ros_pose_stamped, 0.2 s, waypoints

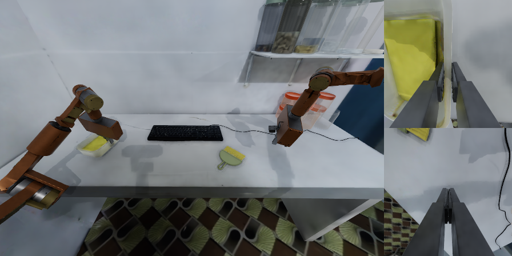R 811 -379 115, 19 1 -98, 89 -42 17, 0. L 864 406 80, 23 13 -97, -24 -95 -18, 6. Base. Camera 366 2 506, 82 -1 -58, -1 -100 0
right_pose: {position: {x: 0.8113, y: -0.3787, z: 0.1152}, orientation: {x: 0.839, y: 0.535, z: 0.082, w: 0.048}}
right_gripper: {position: 0.0000}
left_pose: {position: {x: 0.8641, y: 0.4059, z: 0.0799}, orientation: {x: -0.983, y: 0.130, z: -0.106, w: 0.078}}
left_gripper: {position: 0.0065}
base: {forward: 0.0000, left: 0.0000, turn_left: 0.000}

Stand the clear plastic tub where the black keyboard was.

right_pose: {position: {x: 0.8115, y: -0.3787, z: 0.1153}, orientation: {x: 0.837, y: 0.540, z: 0.083, w: 0.045}}
left_pose: {position: {x: 0.8539, y: 0.3813, z: 0.0996}, orientation: {x: -0.975, y: 0.178, z: -0.116, w: 0.068}}
left_gripper: {position: 0.0000}
